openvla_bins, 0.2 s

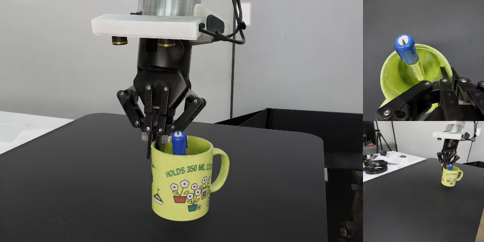R -37 44 534, -10 99 5, -94 -11 32, 8. Camera 316, 0 -96 -29

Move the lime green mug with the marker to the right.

134 122 147 128 123 127 0
